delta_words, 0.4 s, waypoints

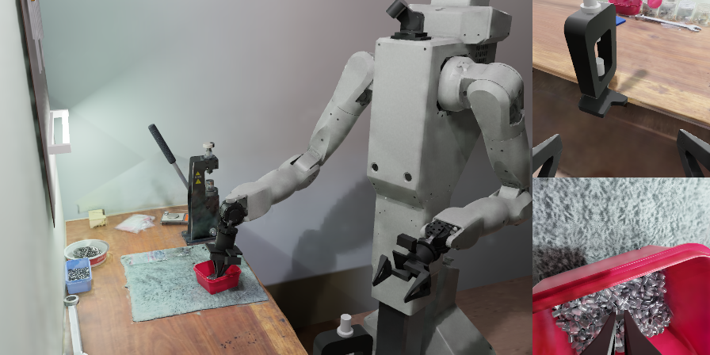R -147 848 1447, -20 97 -14, -91 -24 -34, 7. L 306 708 1139, -70 38 -61, -66 -2 75, 89. Base. Head -58 50. Camera 886, 0 34 94, 100 0 0

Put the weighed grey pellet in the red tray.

R right 1 tipaway 0 open 17 L right 0 B500500500
